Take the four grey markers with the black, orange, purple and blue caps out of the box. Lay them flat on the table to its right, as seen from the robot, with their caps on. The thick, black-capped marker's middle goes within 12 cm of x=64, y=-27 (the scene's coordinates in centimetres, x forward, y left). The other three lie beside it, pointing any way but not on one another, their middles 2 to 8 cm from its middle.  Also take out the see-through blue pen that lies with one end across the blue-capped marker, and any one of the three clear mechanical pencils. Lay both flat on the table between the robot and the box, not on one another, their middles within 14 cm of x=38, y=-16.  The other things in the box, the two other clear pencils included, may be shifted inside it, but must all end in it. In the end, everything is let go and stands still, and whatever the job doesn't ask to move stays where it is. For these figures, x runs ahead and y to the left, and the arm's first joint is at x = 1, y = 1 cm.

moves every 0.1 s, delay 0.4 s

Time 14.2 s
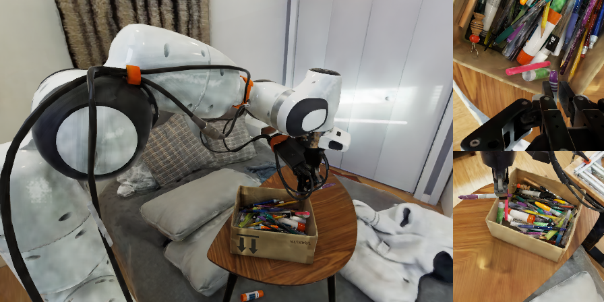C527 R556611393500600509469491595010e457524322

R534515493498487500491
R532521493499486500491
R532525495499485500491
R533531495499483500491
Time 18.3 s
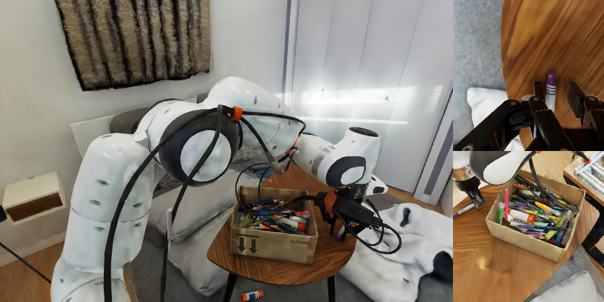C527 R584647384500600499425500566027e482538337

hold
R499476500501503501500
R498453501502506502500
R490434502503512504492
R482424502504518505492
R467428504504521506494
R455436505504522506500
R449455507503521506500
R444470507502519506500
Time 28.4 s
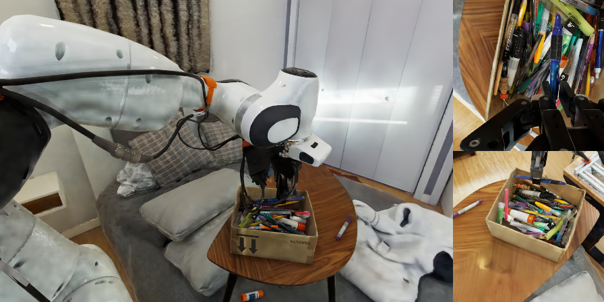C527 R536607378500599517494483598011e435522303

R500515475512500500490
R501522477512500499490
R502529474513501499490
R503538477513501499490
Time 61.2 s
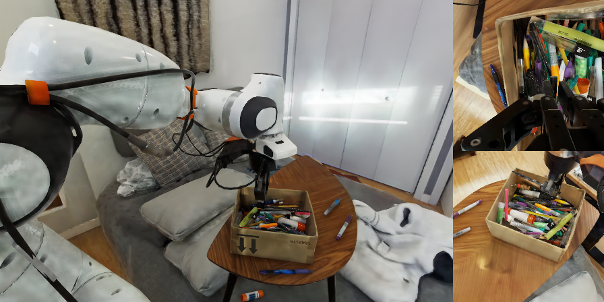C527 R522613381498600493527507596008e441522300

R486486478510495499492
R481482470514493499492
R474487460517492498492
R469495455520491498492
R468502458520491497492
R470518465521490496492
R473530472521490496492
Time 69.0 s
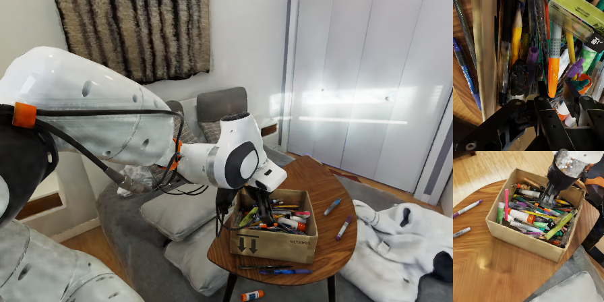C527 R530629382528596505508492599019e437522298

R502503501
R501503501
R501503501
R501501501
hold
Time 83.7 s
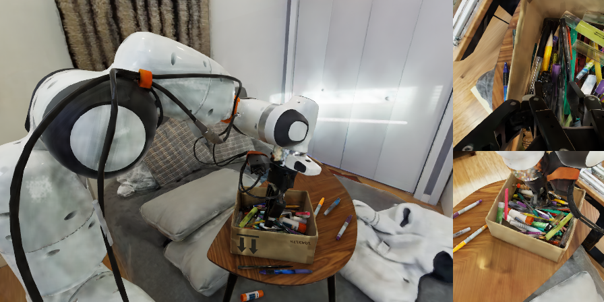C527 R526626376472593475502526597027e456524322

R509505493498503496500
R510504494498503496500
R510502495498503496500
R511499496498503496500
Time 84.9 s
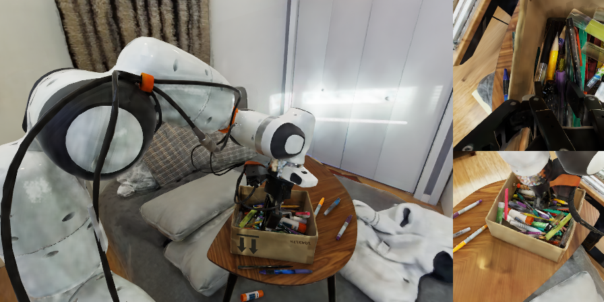C527 R524632374472593475505527596027e456524321

R502499501
hold
hold
hold
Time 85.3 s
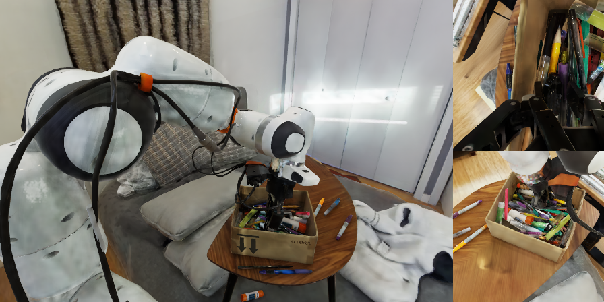C527 R526631373475593474507528596027e455524321

hold
R501505499
R501510497
R499515496
R498518496
R497517497
R497515497
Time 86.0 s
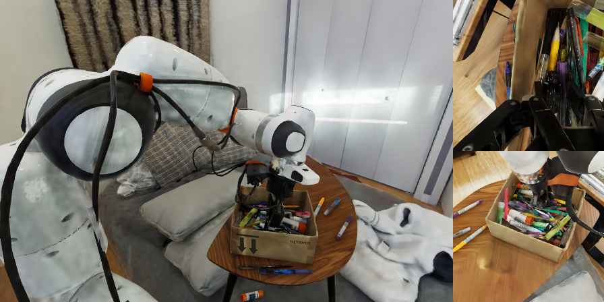C527 R526631373475593474507528596027e456524321

R497513496
R497513496
R497513496501500501473
R497513496501500501473
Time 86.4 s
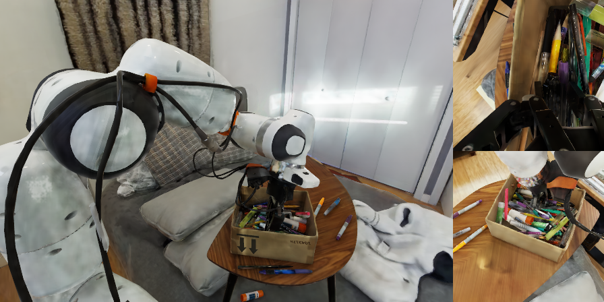C527 R527633373475593473507529595027e456524322

R496513496501500501476
R495513495501500501483
R495513496501500501484
R495513496501500501484
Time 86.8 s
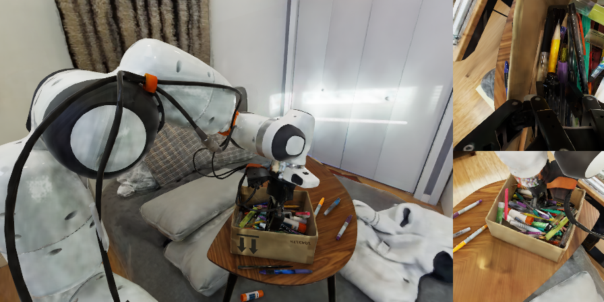C527 R527633373475593473507529595024e456524322

R495513496
R495512496
R495512496
R495512496
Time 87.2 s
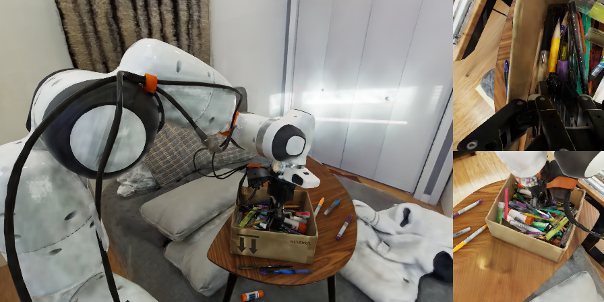C527 R527633373476593474507529595017e456524322

R490500500
R484487505
R480474509
R477462513
R481454515505501493490
R487451515509501486490
R490451513512502481490
R490454511515502478490
R490469506512501483490
R489482500508501490490
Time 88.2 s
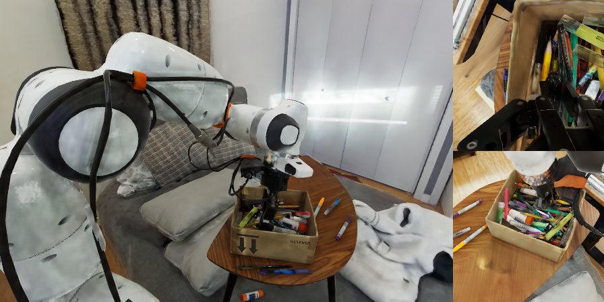C527 R523626377478594475508528596016e453523318

R491493498504500495490
R495499498502500497490
R497501500
R497500501
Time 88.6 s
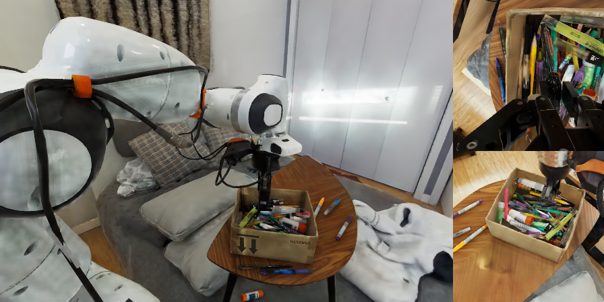C527 R522613381495599485513515598016e446522305

R497498500
R498497499
R500497498
R501498498
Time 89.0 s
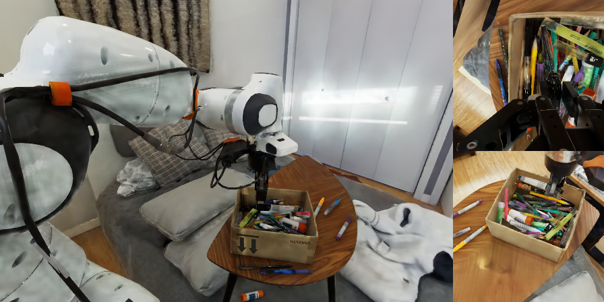C527 R521613381497599487514513598016e445522301

hold
hold
hold
hold
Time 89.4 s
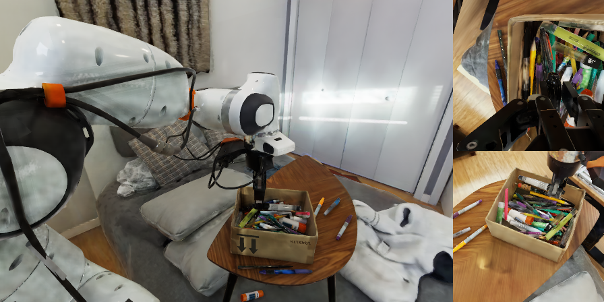C527 R520612381499599488514512598016e444522300

hold
R515496504502495501490
R529492507503489502490
R540488510504485502490
R549489513505483503490
R552493517505483504490
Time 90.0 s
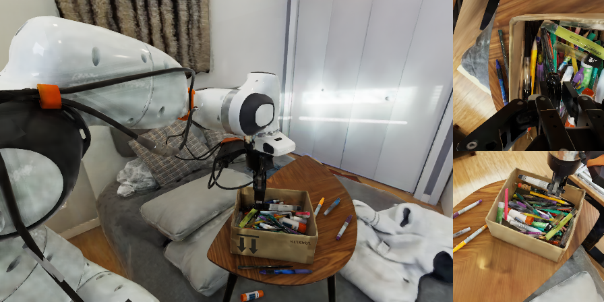C527 R521612380499599488514512598016e444522300

R552496520505482505490
R538499518503487504490
R539501520503486504490
R541502522504485504490
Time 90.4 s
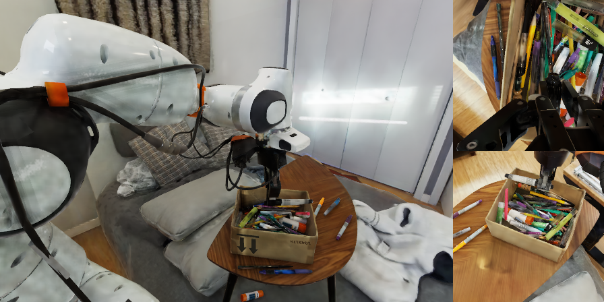C527 R531609381501600493501507600016e446522302

R547502523505483504490
R538501519504487503490
R540504519504487503490
R542506521505485503490
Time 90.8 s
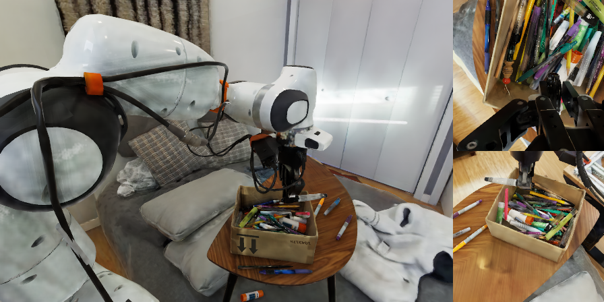C527 R542609383500600496487504599016e451522310

R548508522505483503490
R539507517504487502490
R540512517503486502490
R541515519504484502490
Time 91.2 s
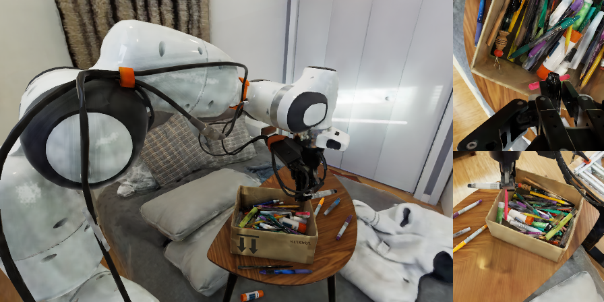C527 R553610386498600500473499596016e456524319

R546518520505482502490
R537514517504487502490
R534521516504486502490
R530527517504484502490
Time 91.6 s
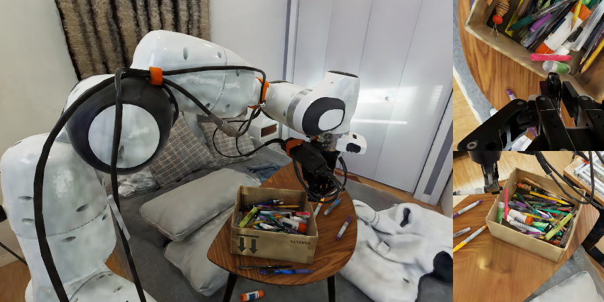C527 R563613389496600504461495592016e462527328

R530532518505482503490
R525540517505484502490
R519542516505486502490
R513540515504489501490
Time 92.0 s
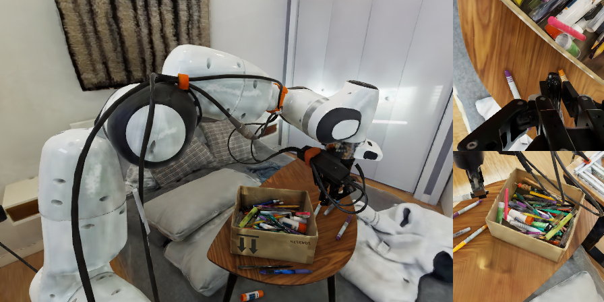C527 R573619391494600507449491586016e469532336

R509533514504491501490
R507520514504493500490
R506515513504495500490
R504512512503496500490
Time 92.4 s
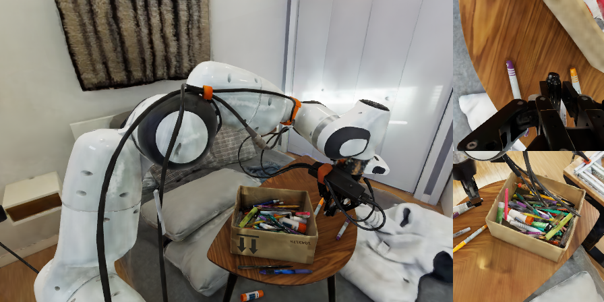C527 R578630392491599509439487578016e475536342

R503512511503497500490
R503513511503498500490
R502511511503498500490
R501511510503498501490
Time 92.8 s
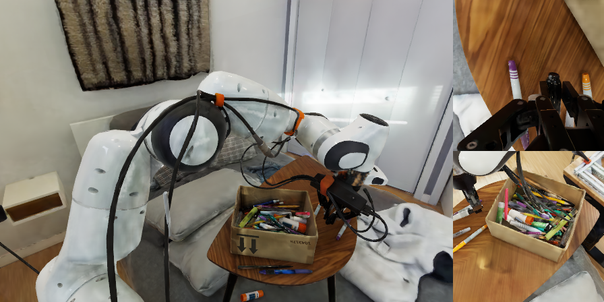C527 R579639393490599509435486574016e478540345

R501511510503498501490
R501509510503498500490
R501508510503498500490
R500508510503498500490
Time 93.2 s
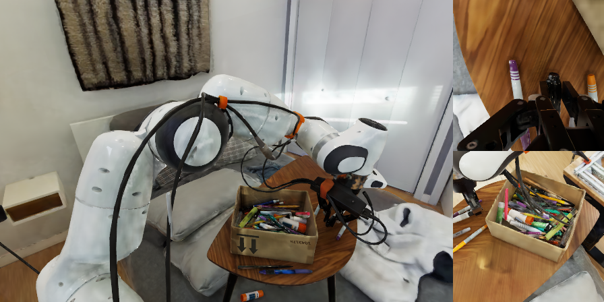C527 R580642393490599509434487574016e479541346

R500506510504498500490
R500504509504498500490
R500503509503498501490
R500502509503498501490
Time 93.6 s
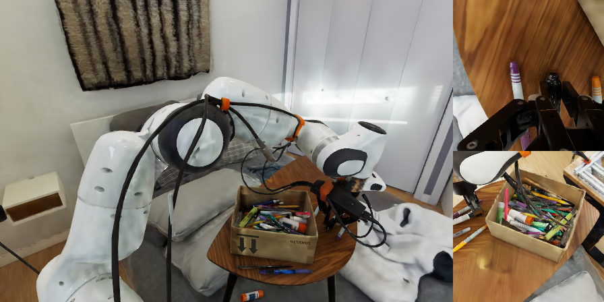C527 R580644393490599509434487574016e480541346

R500502509503498501490
R500501510503498501490
R500501508
R501501506
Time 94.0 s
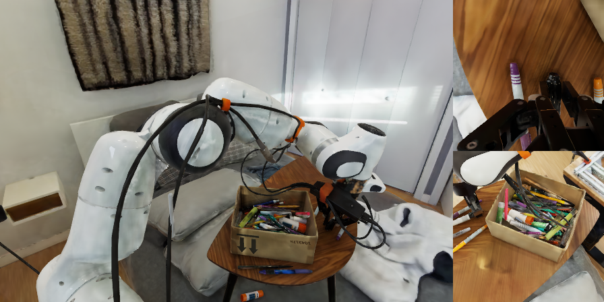C527 R580645393490599509434487574016e480542346

R502501503
R503501502
R502501501
hold
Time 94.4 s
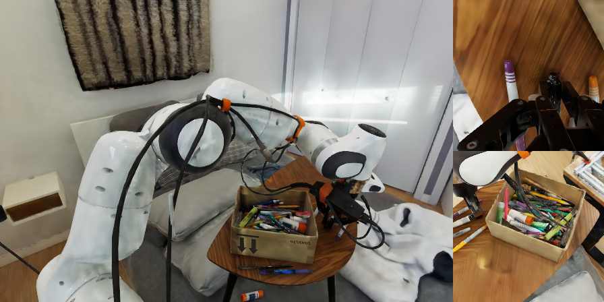C527 R580645395489599511433484573016e480542346

hold
hold
hold
hold
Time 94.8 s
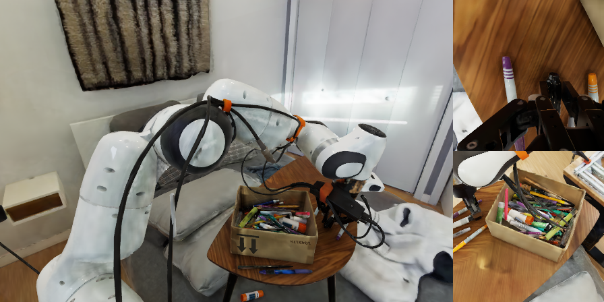C527 R580645396489599512433484573016e480542347

R499500498500500500516
R499500498500500500516
R499500499500500500516
R499500499500500500509
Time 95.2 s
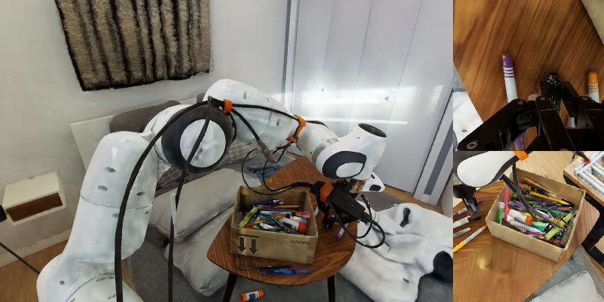C527 R580646396489599512433484572016e480542347

R499498500
R499497501
R499497501
R499497500
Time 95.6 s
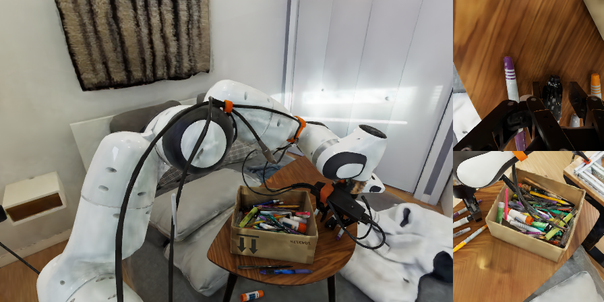C527 R580646395489599511433484573032e481543347

R499497500
R499497501
R499497500
R500485499
R501474498
R501459497498500498500
R501450494495500497500
R501443492492501495500
R499441493490502494500
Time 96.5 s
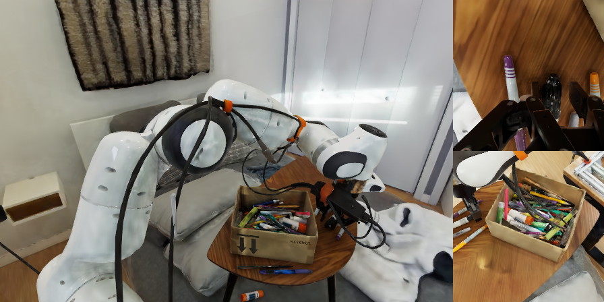C527 R581645396489599512433484572032e480542347

R499441494489502493500
R499442495488502492500
R499461495490503494500
R500479495493503497500
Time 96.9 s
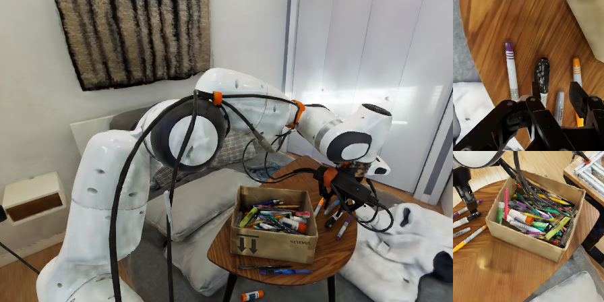C527 R582630396492599511431487571032e477539344

R501495494494503498500
R503503492495503499500
R503504493495503499500
R502504494495503499500
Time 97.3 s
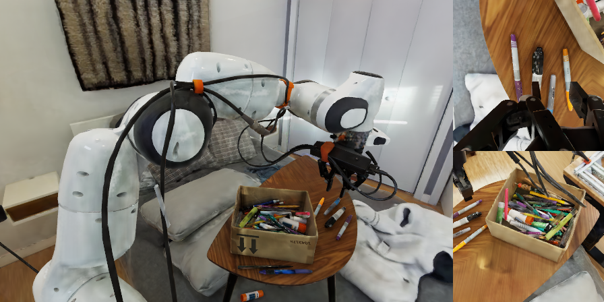C527 R581614396499600505430496571032e473535341

R502504496496502499500
R502503498497501499500
R501502500
hold
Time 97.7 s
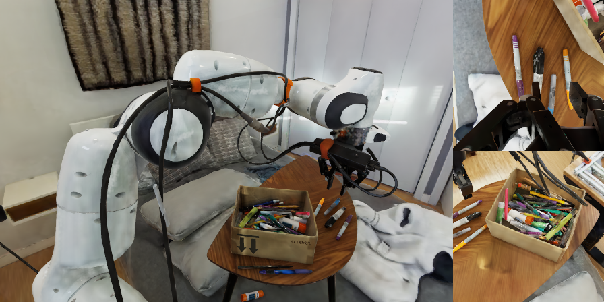C527 R581612395499600503431497572032e473535341

hold
R502499500
R502499500
R501499501
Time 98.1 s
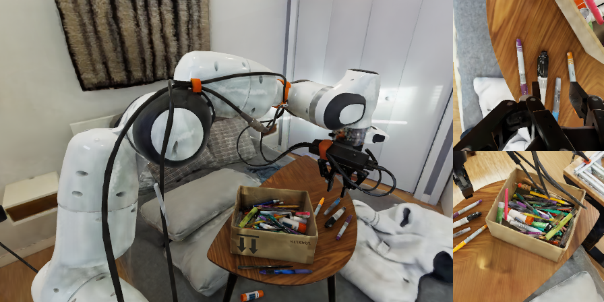C527 R581613394500600500432500573032e473535342

hold
hold
hold
hold
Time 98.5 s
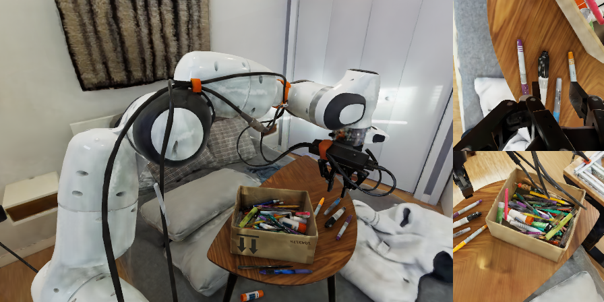C527 R581613394500600500432500573032e473535342

hold
hold
hold
hold
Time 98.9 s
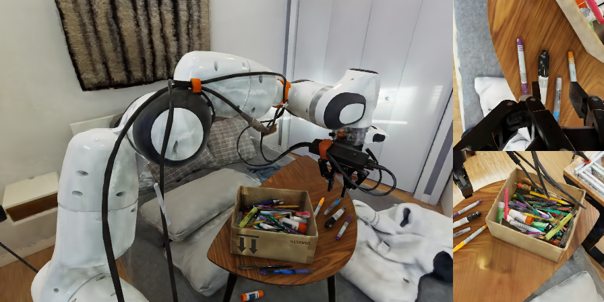C527 R581613394500600500432500573032e473535342

hold
hold
hold
hold
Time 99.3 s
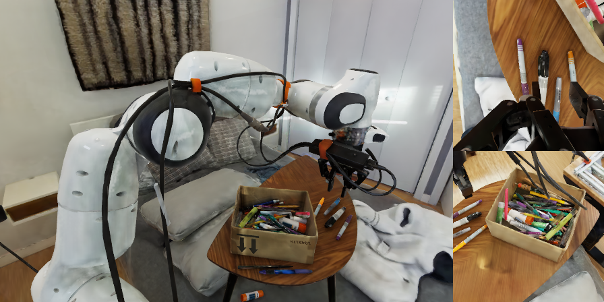C527 R581613394500600500432500573032e473535342

hold
hold
hold
hold
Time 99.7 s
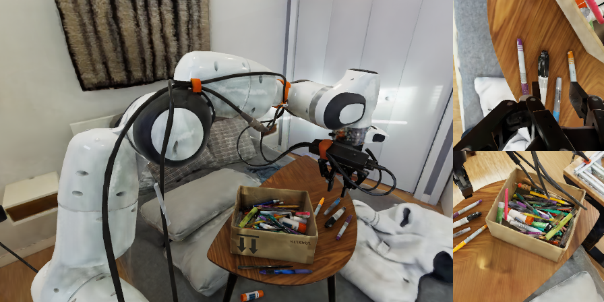C527 R581613394500600500432500573032e473535342

done
